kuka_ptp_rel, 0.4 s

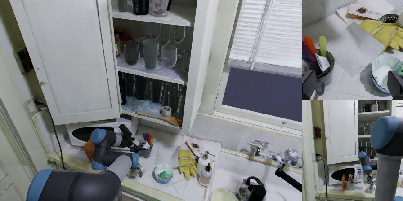R joints -203 -97 134 -164 -126 38, 421 -193 276, 21 -73 -65, -96 -28 0, 83. Camera -410 -16 1192, 78 -24 -58, -30 -96 1

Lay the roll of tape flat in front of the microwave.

PTP_REL {A1 -7.92, A2 -0.59, A3 -7.44, A4 3.35, A5 9.15, A6 -10.73}
GRIP(84.8)
